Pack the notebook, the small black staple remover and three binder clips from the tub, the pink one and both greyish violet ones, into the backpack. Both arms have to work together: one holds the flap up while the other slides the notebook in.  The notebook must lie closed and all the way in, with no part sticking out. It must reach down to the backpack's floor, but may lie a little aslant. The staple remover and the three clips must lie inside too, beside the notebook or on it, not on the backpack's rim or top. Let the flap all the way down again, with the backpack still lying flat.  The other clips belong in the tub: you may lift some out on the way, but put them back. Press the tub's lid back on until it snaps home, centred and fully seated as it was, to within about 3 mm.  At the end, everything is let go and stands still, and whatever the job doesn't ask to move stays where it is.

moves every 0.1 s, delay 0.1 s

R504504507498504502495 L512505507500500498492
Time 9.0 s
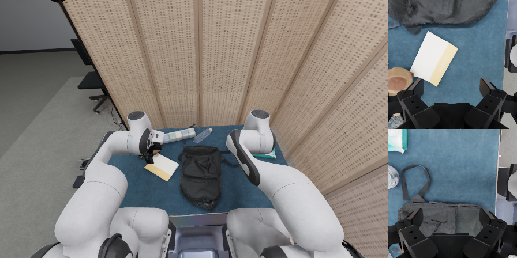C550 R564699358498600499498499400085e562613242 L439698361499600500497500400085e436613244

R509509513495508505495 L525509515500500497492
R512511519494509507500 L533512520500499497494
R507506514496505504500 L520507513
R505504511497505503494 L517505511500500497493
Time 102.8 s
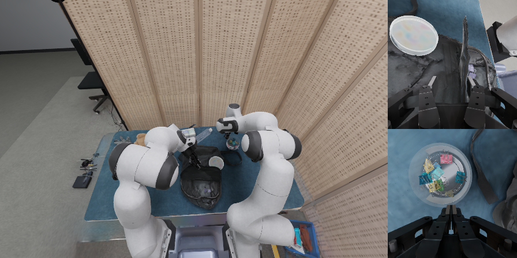C550 R561755433499600499447499415001e572631332 L503743368553575461494458409044e459615305

R500500507500502499499
R501500507
R501500508
R500499508500501500499
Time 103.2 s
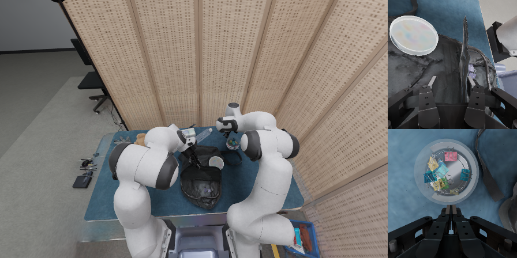C550 R561755436500600500446500416001e572633334 L503743368553575461494458409044e459615305

R500499505
R499498502
R499498500
R499498500
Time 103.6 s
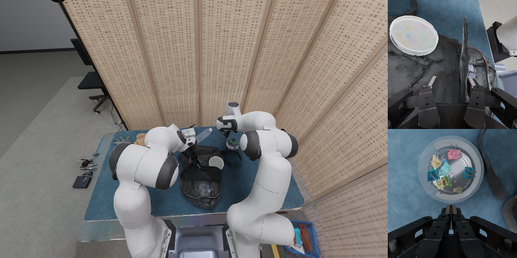C550 R561756437500600500445500416001e572634335 L503743368553575461494458409044e459615305

R499498500
R499498500
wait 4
R513500491496501498499
R525499482492501495499
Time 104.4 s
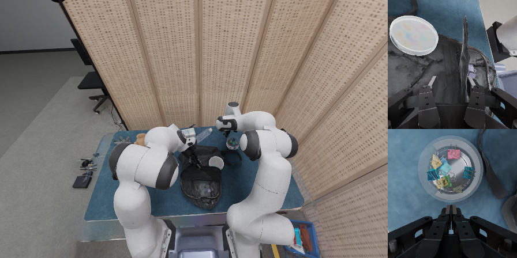C550 R562755435501600497445499417001e572633334 L503743368553575461494458409044e459615305

R530498481491501494499
R526500483492501495499
R526504481491501495499
R524504484493500495499
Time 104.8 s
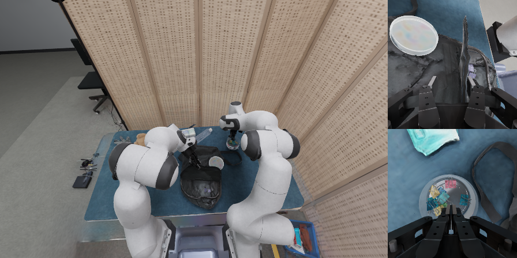C550 R575756427510598484443493418001e573633334 L503743368553575461494458409044e459615305

R513512492497500497499
R504519496
R502521497
R504516498
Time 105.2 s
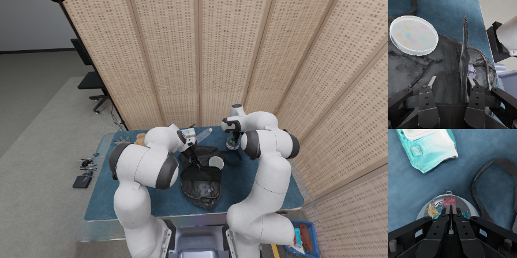C550 R579762424513597481443492418001e574635335 L503743368553575461494458409044e459615305

R503511499
R501511499
R501511499
R501507500
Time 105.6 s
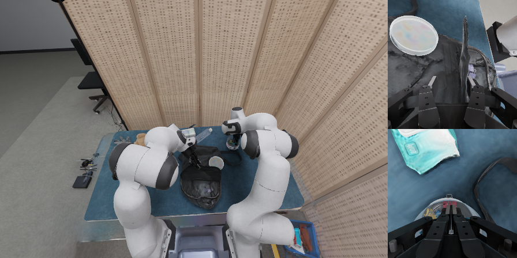C550 R580766423513597481443492418001e574636337 L503743368553575461494458409044e459615305

R501506500
R501507500
R501509499
R501507500
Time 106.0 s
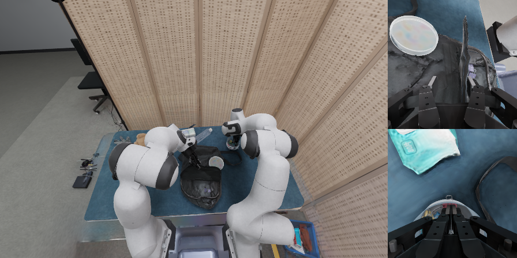C550 R580769423513597481443492418001e574637337 L503743368553575461494458409044e459615305

R501503501
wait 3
R500502500
R500503500
R500504500
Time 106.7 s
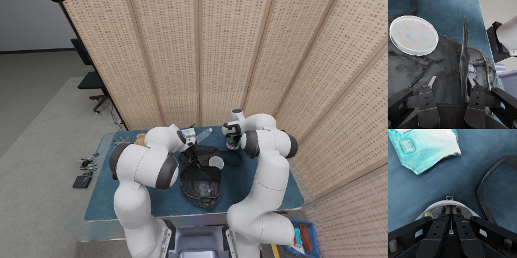C550 R580770423513597481443492418001e574638338 L503743368553575461494458409044e459615305

R500504500
R500503501
R500503501
R500504501
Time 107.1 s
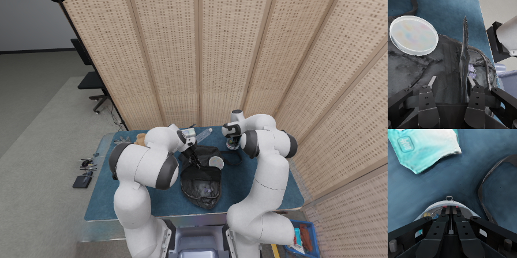C550 R580771423513597482443492418001e575638338 L503743368553575461494458409044e459615305

R500500500
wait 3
R500501500
R500502500
R497502500502499502499
R493502501504498503499
R491502500505497503499
R490502499504497502499
R490502500505498503499
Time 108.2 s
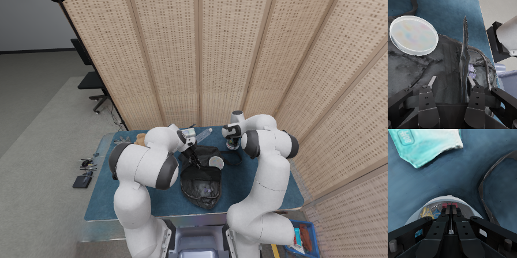C550 R578771423511599488446495416001e575636337 L503743368553575461494458409044e459615305

R490502500505499503499
R491501501507499506499
R490501502508499508499
R494502500505500505499
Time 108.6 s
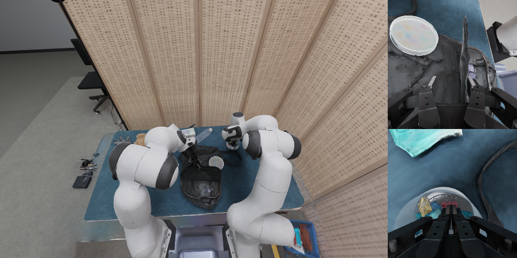C550 R574770425503600498447500415001e576635335 L503743368553575461494458409044e459615305

R498502498
R498502498
R499502499
R499497499
